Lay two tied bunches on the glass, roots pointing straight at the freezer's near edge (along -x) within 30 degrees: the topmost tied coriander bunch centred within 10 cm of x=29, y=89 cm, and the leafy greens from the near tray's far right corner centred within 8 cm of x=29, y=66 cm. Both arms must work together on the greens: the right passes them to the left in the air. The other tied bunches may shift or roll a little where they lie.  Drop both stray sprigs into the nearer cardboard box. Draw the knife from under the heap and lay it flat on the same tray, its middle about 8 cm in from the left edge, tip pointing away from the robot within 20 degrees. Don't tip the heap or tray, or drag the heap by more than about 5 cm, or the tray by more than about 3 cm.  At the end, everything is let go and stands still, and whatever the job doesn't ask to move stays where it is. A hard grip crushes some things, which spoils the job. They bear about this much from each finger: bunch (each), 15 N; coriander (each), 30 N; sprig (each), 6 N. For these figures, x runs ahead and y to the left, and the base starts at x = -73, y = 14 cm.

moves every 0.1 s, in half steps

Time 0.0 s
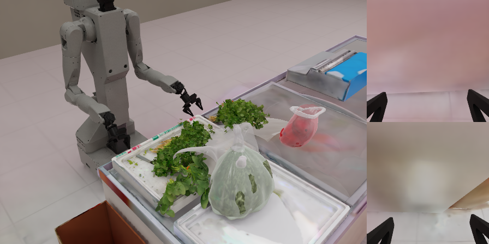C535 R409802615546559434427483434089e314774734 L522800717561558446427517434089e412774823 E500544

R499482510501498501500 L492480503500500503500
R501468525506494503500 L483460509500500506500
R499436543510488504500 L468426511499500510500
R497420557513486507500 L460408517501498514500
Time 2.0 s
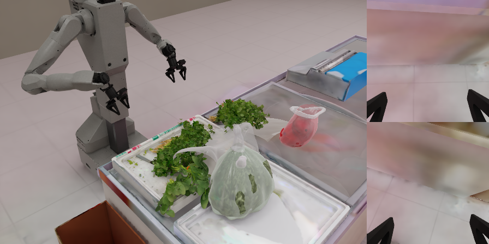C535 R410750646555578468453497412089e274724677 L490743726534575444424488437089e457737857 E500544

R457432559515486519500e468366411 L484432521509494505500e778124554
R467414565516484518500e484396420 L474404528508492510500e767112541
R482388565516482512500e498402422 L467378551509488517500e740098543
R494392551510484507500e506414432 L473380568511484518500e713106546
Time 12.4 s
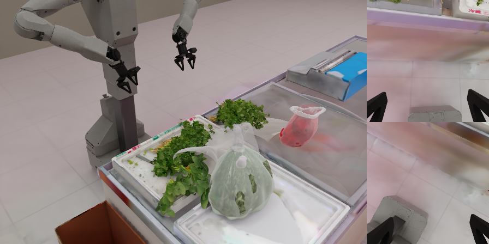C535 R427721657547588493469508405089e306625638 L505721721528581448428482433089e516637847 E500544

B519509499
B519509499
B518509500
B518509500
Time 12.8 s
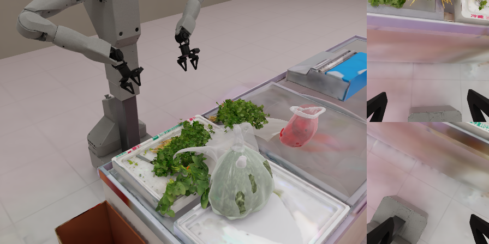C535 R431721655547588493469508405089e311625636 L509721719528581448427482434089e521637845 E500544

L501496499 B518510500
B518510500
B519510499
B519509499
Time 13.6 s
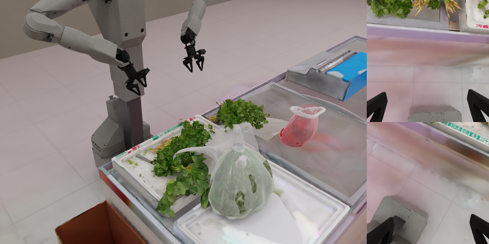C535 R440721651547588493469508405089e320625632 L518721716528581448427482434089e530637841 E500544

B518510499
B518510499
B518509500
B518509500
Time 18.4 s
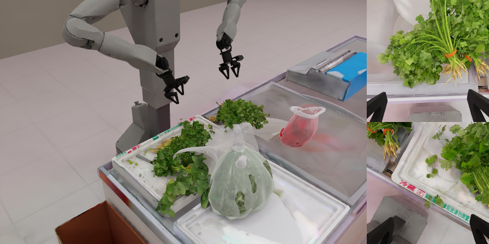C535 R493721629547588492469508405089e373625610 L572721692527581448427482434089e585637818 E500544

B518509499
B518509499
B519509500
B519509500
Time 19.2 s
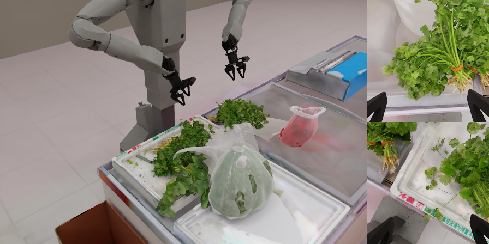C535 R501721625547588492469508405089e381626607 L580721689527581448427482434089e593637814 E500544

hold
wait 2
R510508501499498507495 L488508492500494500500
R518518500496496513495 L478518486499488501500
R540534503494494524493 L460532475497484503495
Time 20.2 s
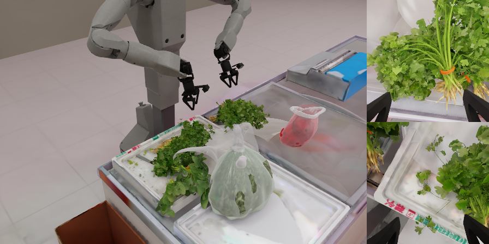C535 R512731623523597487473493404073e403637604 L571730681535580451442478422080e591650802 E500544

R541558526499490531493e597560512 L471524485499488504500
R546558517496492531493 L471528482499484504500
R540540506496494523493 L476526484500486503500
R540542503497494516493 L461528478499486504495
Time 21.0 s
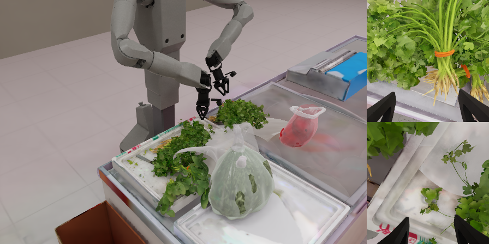C535 R524749624499599484482484403051e429649608 L562742678541581458459475412069e593653784 E500544

R501528501500498506493 L481506461496486499500e511486416
R500522497500500503493 L486502468497490500500
R501510501500498500493 L490500478497494500500e499498465
L492504488497494500500
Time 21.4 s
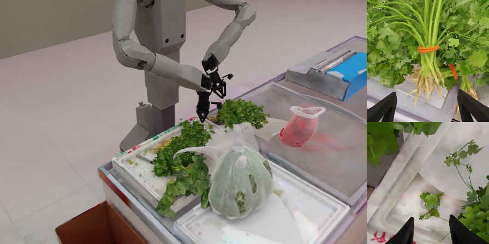C535 R524753623498599484483484403041e430651609 L558743672543580459465473411068e594652772 E500544

L494508495500494500500
L491510498501494501500
L487506491499494501500
L492500485
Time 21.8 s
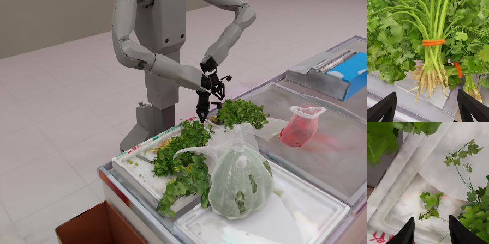C535 R523753623498599484483483403040e430651609 L556746672544581461469473409068e593653769 E500544

L495500493
hold
hold
hold
L503496500
L501496501
L501498501
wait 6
R499512501 L500496500
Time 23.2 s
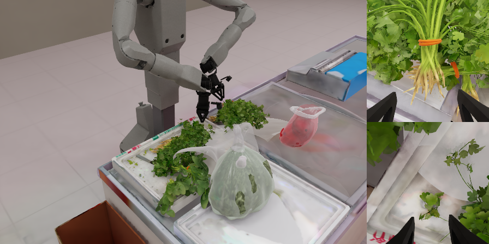C535 R523753623498599484483483403040e430651609 L556746671544581461469473409068e593653768 E500544

R497526500500502497500 L500496500
R493540502500504494500
R490544502500502494500 L500496500
R492528500e485526516 L500496500
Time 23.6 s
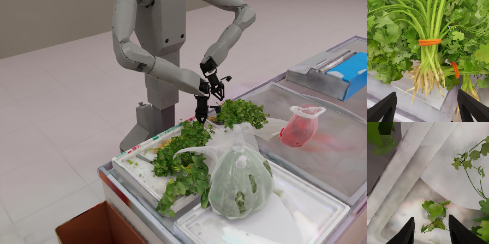C535 R522761624501599483482484403040e430654611 L556746671544581461469473409068e593653768 E500544

R496520496e485526516 L500496500
R497520495
R495514493 L501496499
R497510489
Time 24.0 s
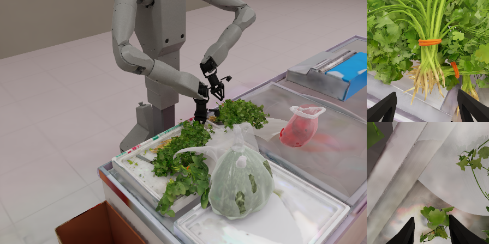C535 R522765623501599483482484403040e428658613 L556746671544580461469473409068e593653768 E500544

R501508493 L499496499
R503508494e495512509
R501506496e493512510
R495510503
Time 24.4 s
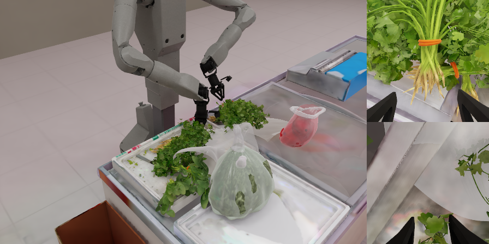C535 R522767622501599483482484403040e428660615 L556746671544580461469473409068e593653768 E500544

R499504501
R503500497
R503500497
R501502499
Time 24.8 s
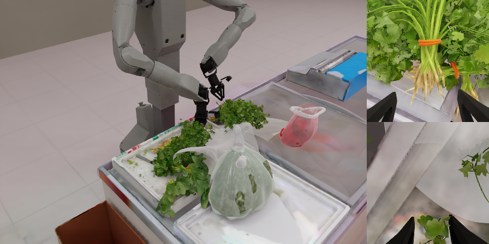C535 R522768622501599483482484403040e428660615 L556746671544580461469473409068e593653768 E500544

R500504497
R500504497
hold
Re495504506
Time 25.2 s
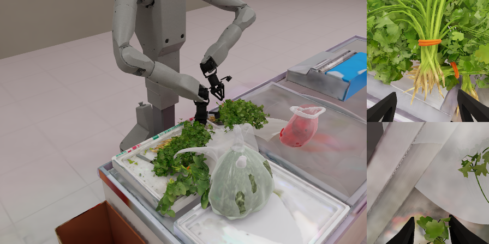C535 R522768622501599483482484403040e429661615 L556746671544580461469473409068e593653768 E500544

Re495506506
R496504502
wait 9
R499498499
R499496499
hold
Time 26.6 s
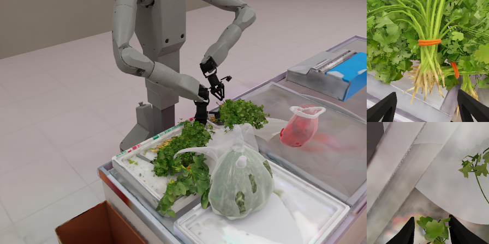C535 R522768622501599483483484403040e428662616 L556746671544580461469473409068e593653768 E500544

hold
hold
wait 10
R501496501499502499488
R500496500499502499488
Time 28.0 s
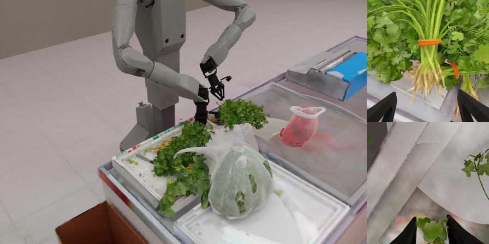C535 R522768623502599483482484403031e428662616 L556746671544580461469473409068e593653768 E500544

R499498499500500500493
R498496496
R501494496
R501496496
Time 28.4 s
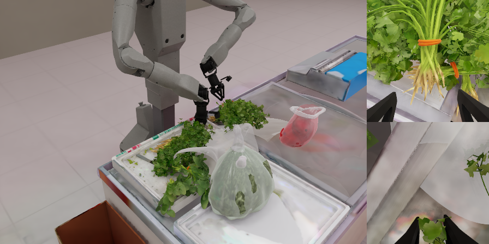C535 R522768623502599484481485403028e428662616 L556746671544580461469473409068e593653768 E500544

R501496496
R500496497
R500496497
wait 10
R499498499500500500505
R499498499500500500505
hold
R501496501
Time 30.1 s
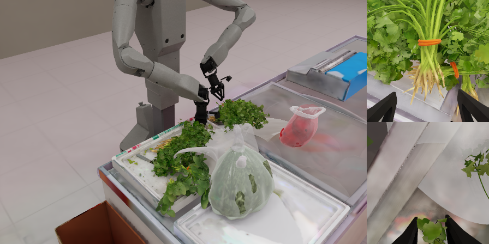C535 R522768623502599484482484403032e428662616 L556746671544580461469473409068e593653768 E500544

R501496501
hold
R500496500500500500494
R501496501500500500494
R500496500
hold
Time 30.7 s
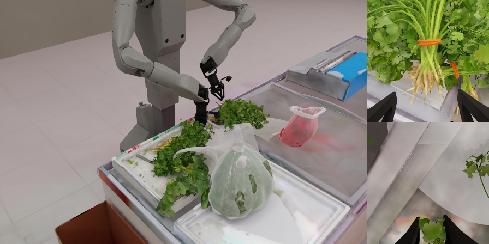C535 R522768623502599484482484403027e428662616 L556746671544580461469473409068e593653768 E500544

hold
hold
hold
R500498503
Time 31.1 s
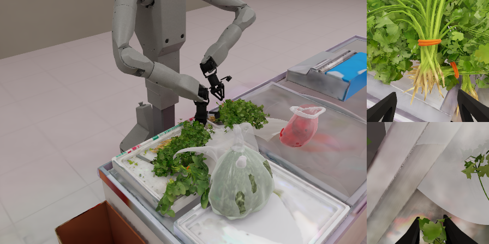C535 R522768622502599483482484403027e428662616 L556746671544580461469473409068e593653768 E500544

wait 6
R501496501
R500496500
hold
hold
hold
R500496500500500500505
R500496500500500500505
hold
hold
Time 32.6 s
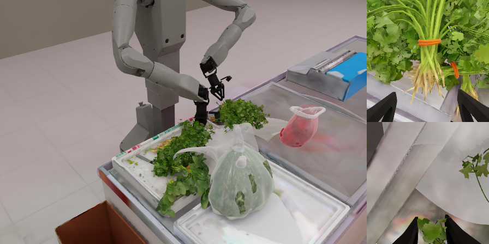C535 R522768622502598483482483403031e428662616 L556746671544580461469473409068e593653768 E500544

hold
hold
R501498501500500500494
R501498501500500500494
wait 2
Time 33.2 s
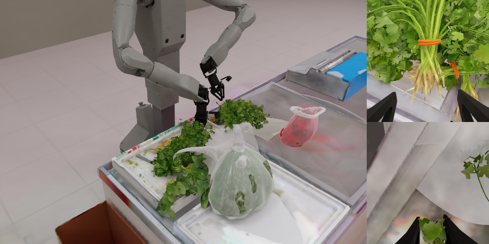C535 R522768622502599483482484403027e428662616 L556746671544580461469473409068e593653768 E500544

R499496499
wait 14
R497486506500502500500
R495474512500504500500
R487470526501510499500
R483468531501514499500
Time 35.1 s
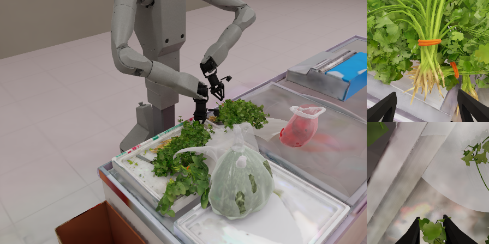C535 R521764625501598482477483404027e425662616 L556746671544580461469473409068e593653768 E500544

R478466534501518499500
R475464537503520500500e482480487
R479454527507520490500e468466479
R489438509506520478500
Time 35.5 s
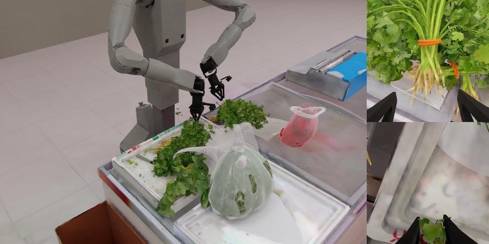C535 R516758633503599485464487408027e420660614 L556746671544580461469473409068e593653768 E500544

R492436485504520471500
R488446481507516471500
R484466488505510480500
R483478492504508487500
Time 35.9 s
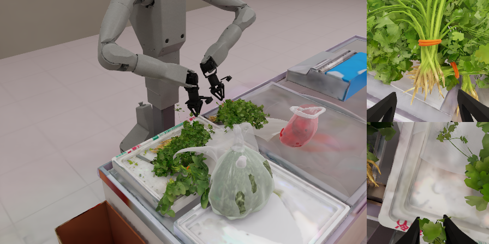C535 R516748629519597487452497412027e408655612 L556746671544580461469473409068e593653768 E500544

R491488498504504493500
R497494506
R501494501
R503494500
R503494500
R503496500
R501496501
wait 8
R497490492497494495500 L511512491500496500500
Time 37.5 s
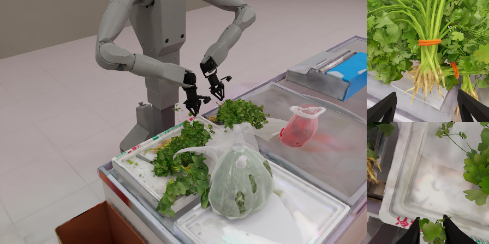C535 R515748630522597488453500412027e405654612 L557746671545580461469473409068e593654767 E500544

R495482485495490490500 L517526481501492501500
R486468471492484485500 L523538475501490501500
R481460456490478481500 L517542472500492500500e461558511
R468454439490478478500e421456499 L513540479e457564524
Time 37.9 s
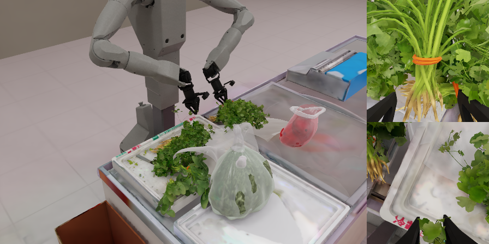C535 R515742626536593489466502406027e398650611 L562751665547580463475471408068e590658766 E500544

R462452434490478478500e412454505 L514546491501496501500e456562531
R463472451495488488500 L505544507506496503500e466544523
R455482454500494494500 L499534510
R454484456504494493500 L497528503
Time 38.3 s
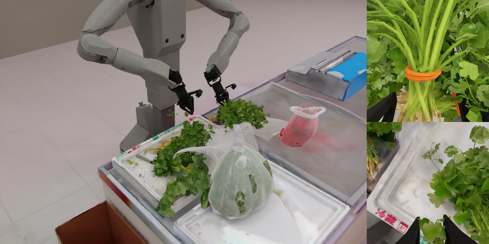C535 R509736618547588492476504403027e385643612 L564755663548580464477472407068e585666770 E500544

R447478445504492493500 L504530498
R440478430504498496500 L504528501501502501495e482520511
R438484425506502500500e445464513 L503524503500502500495e482520517
R438488434507502501500e450470514 L502524504499504499493
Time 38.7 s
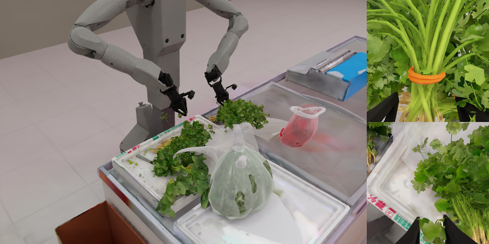C535 R500732607550586498480509402027e376635613 L565756664548581466480473406063e583667771 E500544

R455496460 L499524507499508499493e488512516
R453500463506502503500 L499518504499506499493e489512515
R448496456508502500500 L500516503499504499493
R440492444508504500500 L496516502499508499493e491508510
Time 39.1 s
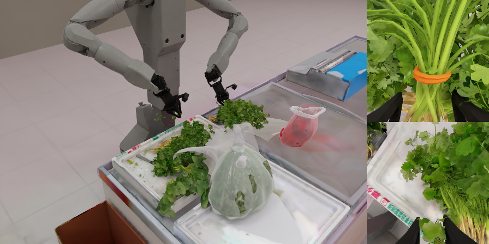C535 R491731601551586504480516403027e370632614 L565756665548581466480473406053e583668772 E500544

R453496450 L497512500499506499493
R456494450501506501500 L497512500500506500493
R454492453506504500500 L494510497500508500493e493506505
R445490445507506498500 L496508496499506499493
